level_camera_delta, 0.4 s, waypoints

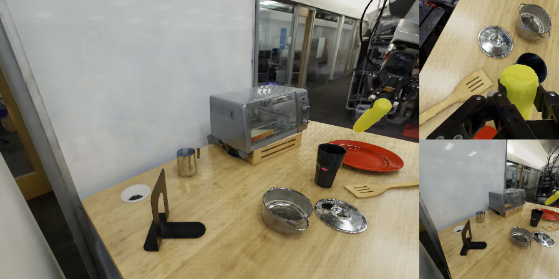R 490 169 574, -48 75 -46, -84 -25 48, 34. Camera 419, -1 41 91, 100 3 0

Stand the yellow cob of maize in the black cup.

R403460476442530517466
